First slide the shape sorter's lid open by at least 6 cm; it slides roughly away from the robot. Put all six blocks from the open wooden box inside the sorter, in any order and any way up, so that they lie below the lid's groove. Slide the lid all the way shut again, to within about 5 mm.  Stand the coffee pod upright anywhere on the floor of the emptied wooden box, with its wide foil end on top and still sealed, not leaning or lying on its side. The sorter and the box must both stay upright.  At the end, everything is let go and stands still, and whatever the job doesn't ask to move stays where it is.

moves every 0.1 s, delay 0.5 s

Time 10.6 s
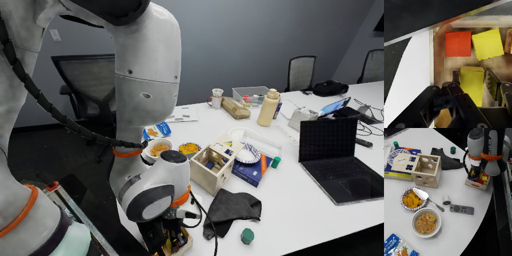C537 R484657299494597476441516579040e466488322

R496497499500499500469
R496497499
R496497499
R497497499
R497497499
R499498499
R500498499
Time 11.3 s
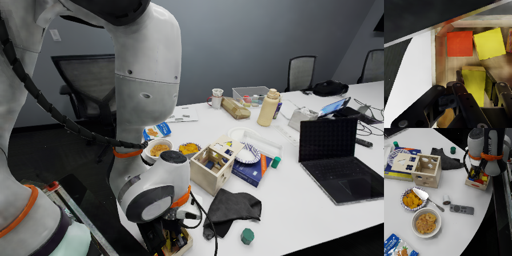C537 R484656299495597476442516580031e466488322

R502498499
R503498500
R503498500
R503498500
R503498500
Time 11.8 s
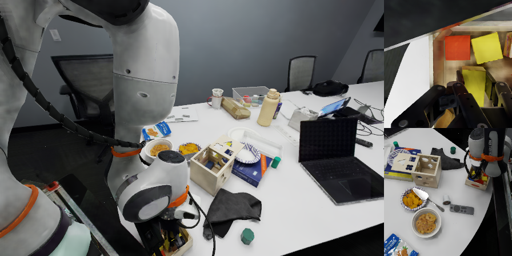C537 R483656298494597476441516579030e465488322

R502499499
hold
hold
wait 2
R497493501
R494485502
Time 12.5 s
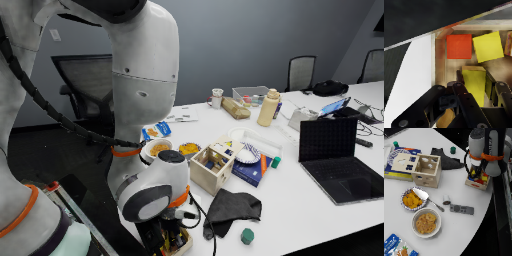C537 R484656298495597477441516579030e465487322

R492471503499500503490
R490460504499500505490
R493446509498500509490
R496436513498500512490
R508431526500504510490
R519429537502507507490
R530431547503511504490
R536434553503512503490
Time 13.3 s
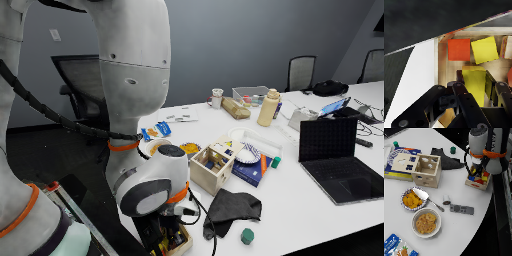C537 R482650298493596475440516579030e459481318

R542444560502514503490
R546453565501516503490
R552470570499519504490
R556483574498520504490
R561496576497521505490
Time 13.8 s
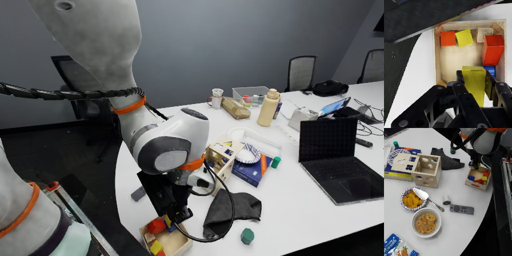C537 R487627308481595476445509583030e442466301

R563504577496521505490
R564509577496521506490
R564511577496521506490
R555519567496519506490
R545526558496517506490
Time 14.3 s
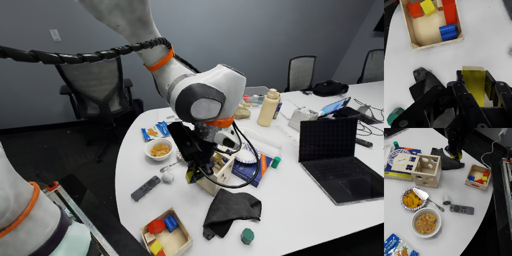C537 R502608333474596489462501593030e439466301

R528533537496512505490
R514536521496508504490
R507529510496505503490
R504519505497504502490
R505512504497504501490
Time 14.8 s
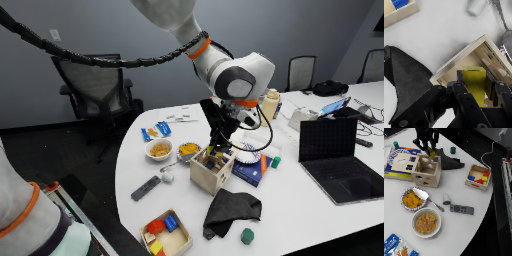C537 R521607360468595498485497599030e452476317

R505508504498504501490
R505508504498504501490
R504508504498504501490
R503508503498503501490
R502507501
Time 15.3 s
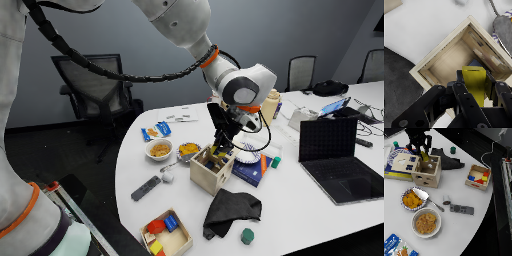C537 R525614367465594498490498599030e458484324

R501505500
hold
hold
R499497499
R499497499
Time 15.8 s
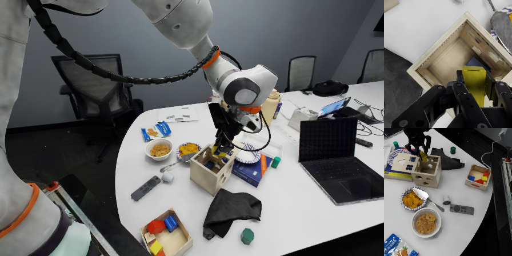C537 R526615368465594498493499600030e459485325

R499498499
R499498498
R499498498
R499498498
R499498498
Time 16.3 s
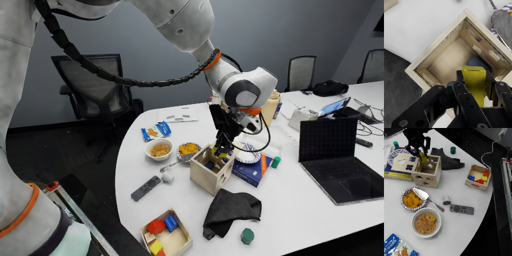C537 R526617368464593498494500600030e461487326

R499498499
R499507499498498503490
R500515499496497506490
R497528499497497505490
R495540500498498503490
R490548499
R489551500
R489550501
R488548501
R490539502502500498490
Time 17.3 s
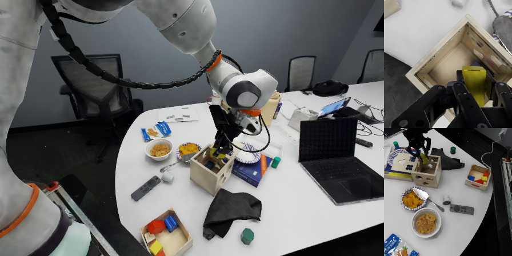C537 R524619367460592496493502600030e462489327

R493532502503500498490
R496526502503499498490
R497523502503499498490
R497522502503499498490
R496522502503500498490
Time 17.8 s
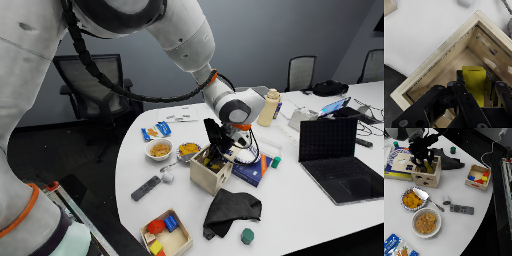C537 R519634366458590492492505600030e465495330

R496517501503500498490
R496512499503500498490
R498509500503500498514
R499508501504499497505
R500507501504499497505
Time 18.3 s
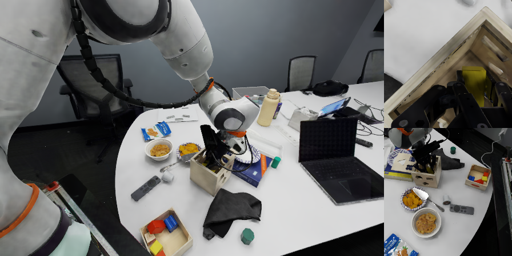C537 R516640366458590491491506599030e466497332

R500507501503499498500
R500506501503500498500
R500505502503500498500
R500505501503500498500
R499503500
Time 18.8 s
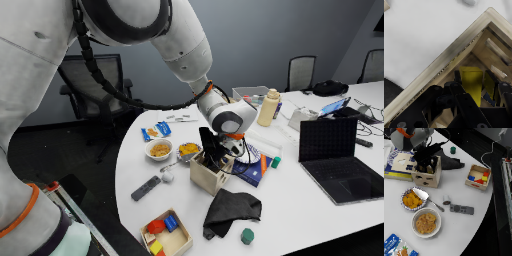C537 R515642365458590491492505599035e466498332

hold
hold
R500498501
R500498502
R500498501
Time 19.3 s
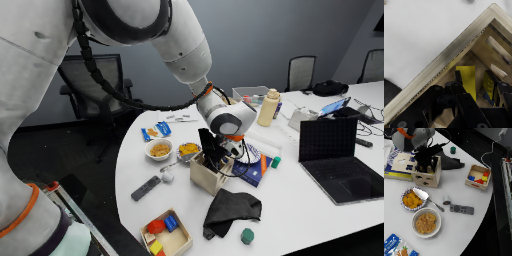C537 R515644366459591494492503600034e466498332

hold
hold
hold
hold
R502492498
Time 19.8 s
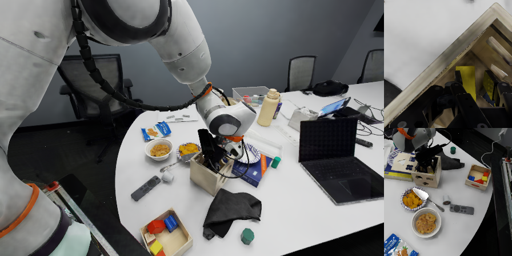C537 R515644366460592495491502600034e466498332

R504484496
R511467497
R517453497
R521441497
R525435498497499502500
R520437488498497501500
R514442478499495499500
R492465455503490497500
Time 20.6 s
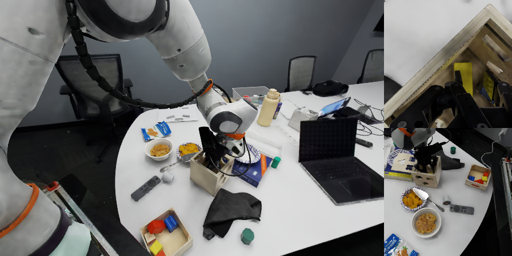C537 R516640366461592496492501600034e465495331

R472484435506486495500
R454499420509482494506
R445505413511481492506
R441505413512480491508
R441502415513480490500
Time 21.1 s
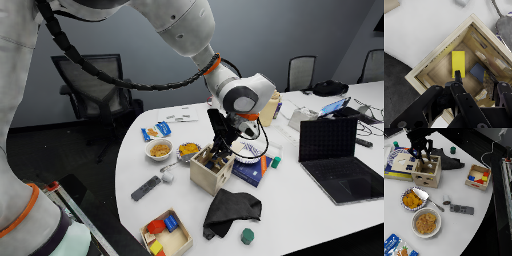C537 R524619366462593498489498599034e460486324

R443500418514480490505
R445499421515480490500
R451507435514482490500
R458515448514484490500
R470527469510489491500
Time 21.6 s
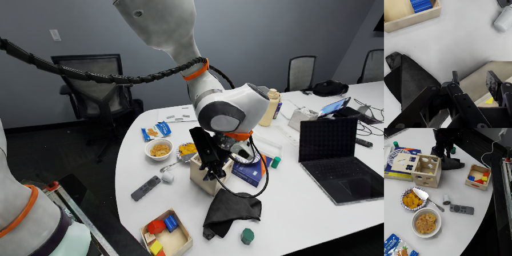C537 R510620339469595503469487594042e451473310

R481536484505494492500
R494534494501496494500
R501532499499497496500
R507523500498497498500
R512515500
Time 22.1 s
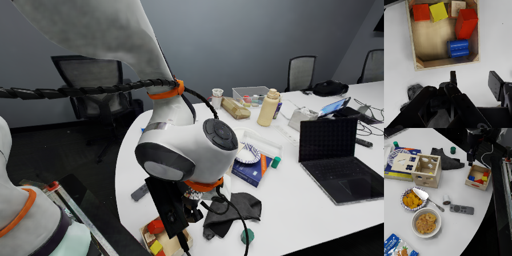C537 R489625312477596514448476582046e441465296

R516508501
R517505502
R516504502
R514504502
R512504501
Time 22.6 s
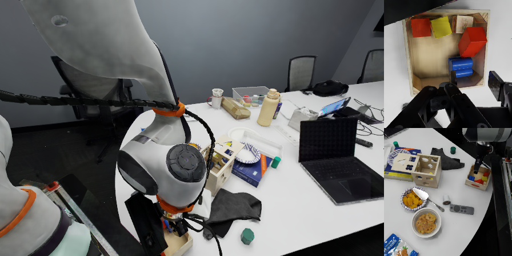C537 R482634310482597516444476579046e445468300

R508504500
R503503500
hold
hold
hold
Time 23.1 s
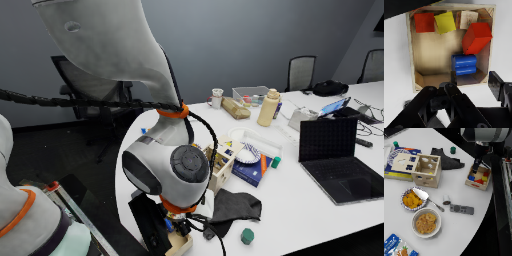C537 R485635310483597516443477579046e447469302

R500498500
R500498500
R500498500
R500498500
R499498500
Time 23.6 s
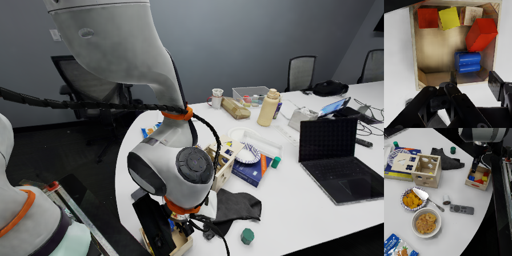C537 R486636310483597516443477579046e450470303

R499498500
R499498500
R498509504501500498500
R497521508502500496500
R495530509502500496500
R495537507
R498538505
R500538504
R502533502
R502529501
R502524499
R502521499
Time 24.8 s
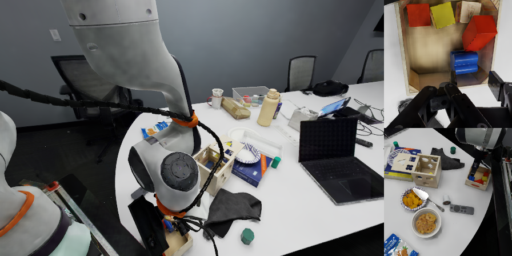C537 R484641313488597519442478579046e454473306

R502516499
R502512500
R502509501
R501507501
R501507501
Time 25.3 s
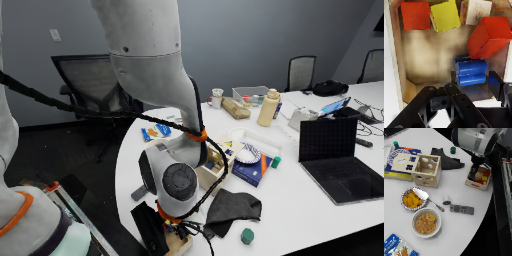C537 R483650313487597519442478578046e463480310

R501506500
R500506500
R500505499
R499505499
R499505499
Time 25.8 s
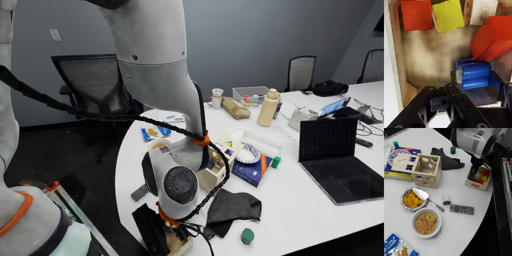C537 R484652313487597518442478578046e465482311

R499505499
R499505499
R499505499
R499505499
R499505499
R500507495
R501509491
R503509487
R505509484
R507509481
R508509478
R509509476
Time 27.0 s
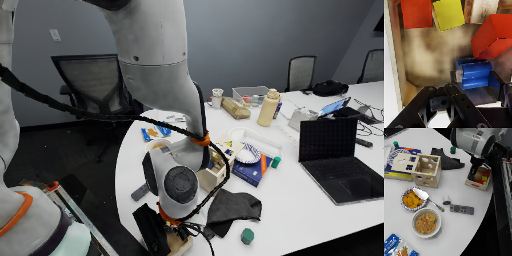C537 R484652314488597519442478578046e466482311

R509509476
R506509479
R503509484
R499502491
R497496496
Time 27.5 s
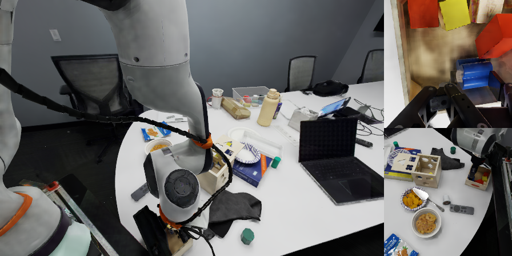C537 R486652312489597519442478578046e466482310

R495490499
R494483503
R491481506497498500506
R489480509495496498506
R489481507496497497505
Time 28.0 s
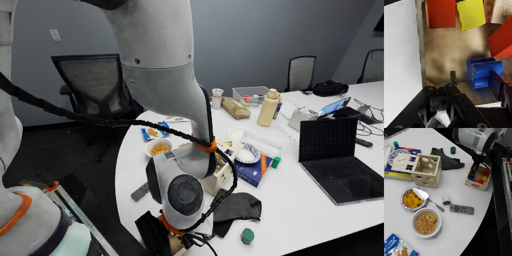C537 R488652308489598519442479578046e467482308

R489484506497498498500
R491486504
R494488501
R495489501
R495489501
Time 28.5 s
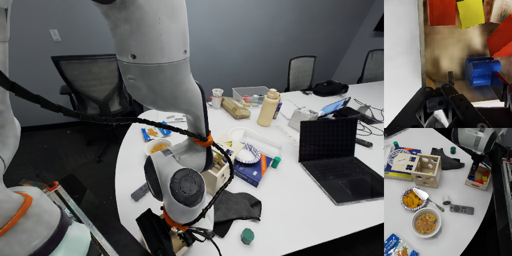C537 R488650309489598515439481577052e465481309

R495490502
R497492502
R498495501
hold
R500501498
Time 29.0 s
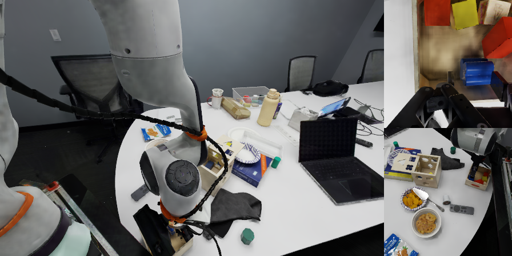C537 R486649310490599513438483576052e463480310

R501503498
R501503499
R501503500
R500503500
R500503500
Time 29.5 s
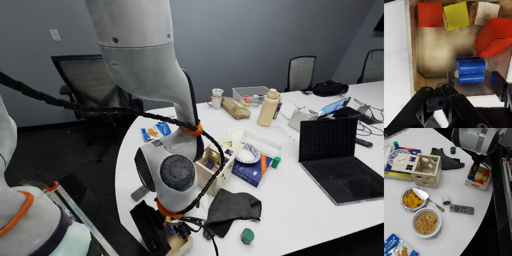C537 R485646311491599513438484577052e459477310

R500503500
R500503500
R500503501
R501503501
R502502501
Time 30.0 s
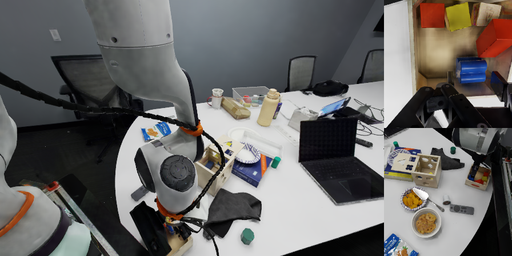C537 R485646310491599513438484577052e459477310

R502501502
R502500501
R501500501
hold
hold
hold
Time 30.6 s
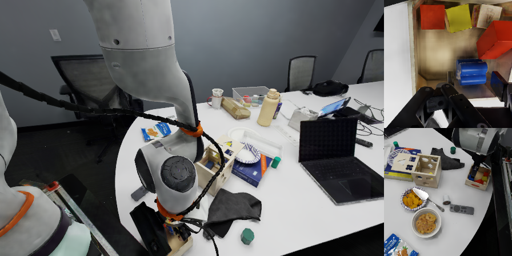C537 R485647310490599513438484577052e460478310

R498503503
R497506505
R496509506
R496512507
R497514506
R498515504
R499516502
R500516502
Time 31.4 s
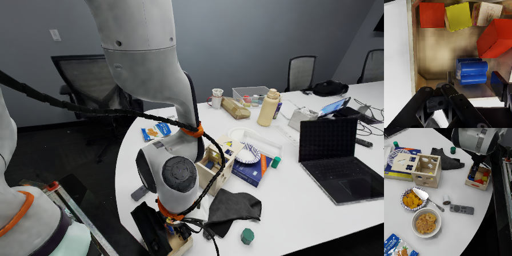C537 R485647311490599513438484577052e461479311

R500516501
R500515502
R499509501
R499502500
R499499500500499499460
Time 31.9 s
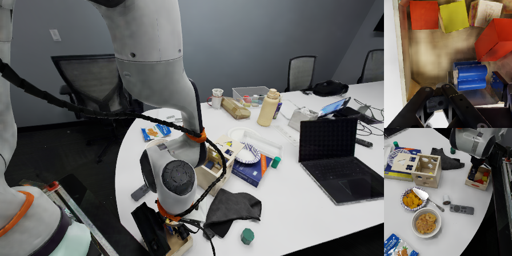C537 R484651312489598514439483577052e464482313

R499498500500499499460
R499498500500499499460
R499498500500499499460
R499498500500499499460
R499498500500499499460
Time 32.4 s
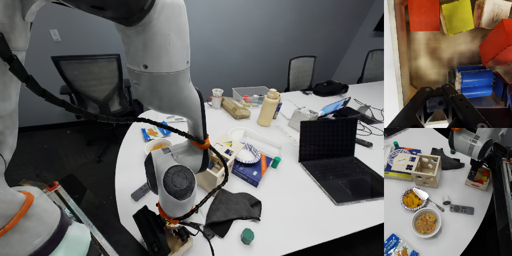C537 R484655312489598513439483577051e467486315

hold
hold
hold
hold
hold
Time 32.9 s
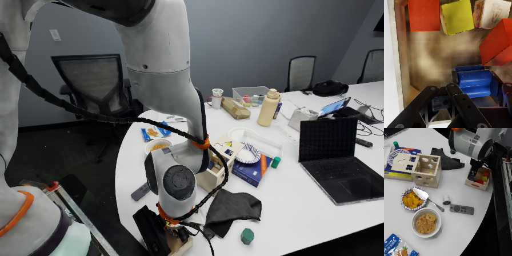C537 R484655312489598513439483577043e467486315

hold
R501498499
R501498498
R501499499
hold
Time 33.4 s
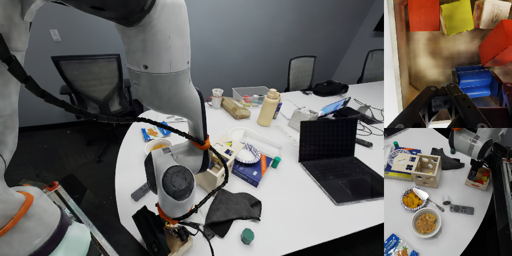C537 R484655312489598514438483577043e468486314

hold
hold
R500492498
R500484497
R500472495
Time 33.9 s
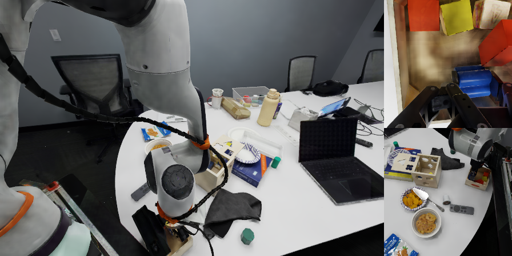C537 R484655312490599513438483577043e467485314

R500463493
R502451493499501505490
R502442495498501508490
R506437510498504510490e433454465
R509432523498508511490e433458461
R515430539497511510490e439465462
R520430548497514509490e449473465
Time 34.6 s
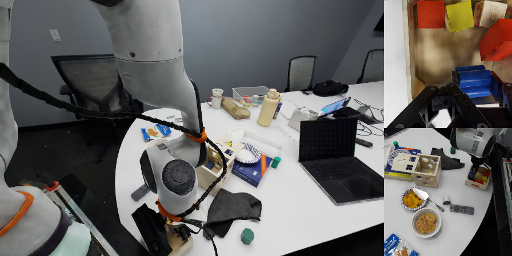C537 R486649310490599512437484576043e462480311

R526437554496515508490
R533445555495516507490
R539462556493518508490
R545476557491520509490
R549490560489521511490
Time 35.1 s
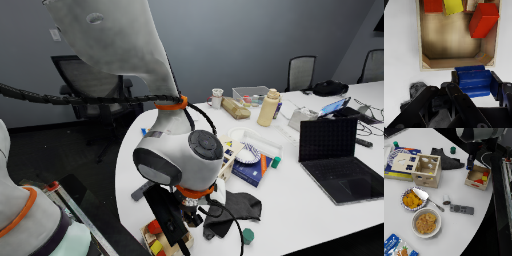C537 R493630315484598510442482580043e446468302

R552501562488522511490
R554508563487522512490
R553512564488521512490
R543522555489518511490
R533531546490515509490
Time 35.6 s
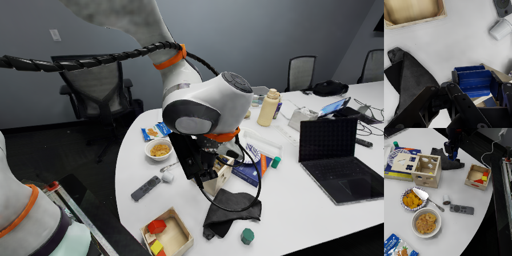C537 R506609338481597514462479590043e438465298

R518536529492510508490
R506537516493506506490
R501528507494504505490
R499518502495503505490
R499511501496502504490
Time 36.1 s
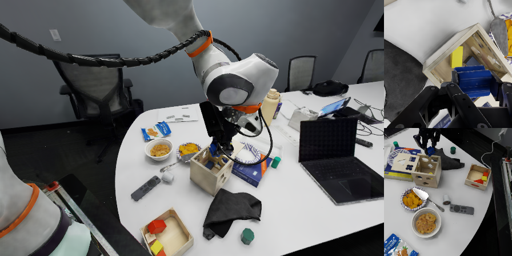C537 R524606361476596512487484598043e450473313

R499508501497502503490
R497508500497502504490
R497508499496502504490
R497508499497501503490
R499507499497501502490
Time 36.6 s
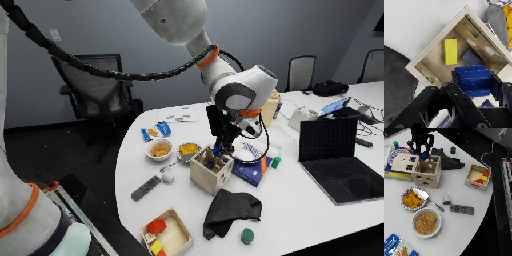C537 R527614367473596510493488599043e456480320

R500504499
hold
hold
R501498498
R500498498
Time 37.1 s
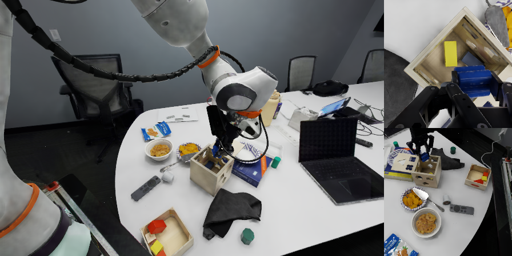C537 R526615367471595509495489599043e457481321

R500499498
R499499498
R499499498
R499499498
R499499498
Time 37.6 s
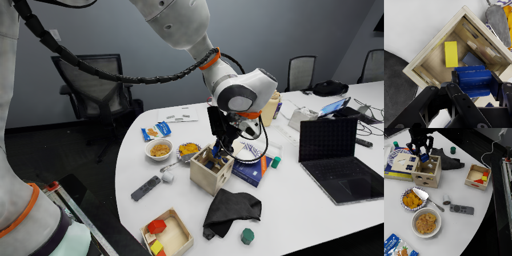C537 R527616367470595508496490599043e458483323

R499499499
R499499499
hold
R496510502502500497490
R493521504503500494490
R490535506503500494490
